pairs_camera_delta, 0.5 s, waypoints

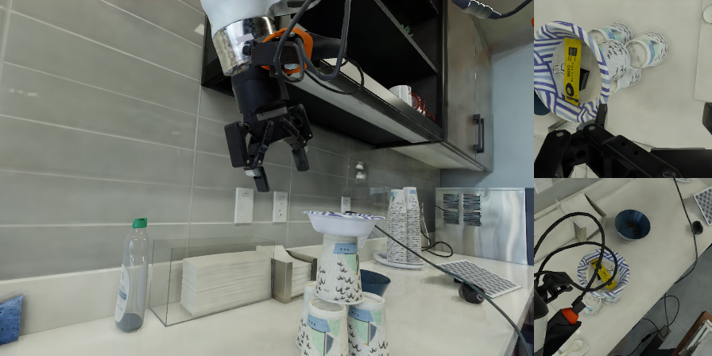R 29 5 399, 28 94 21, -70 35 -62, 88. Camera 283, 6 -99 8

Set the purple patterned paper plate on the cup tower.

done
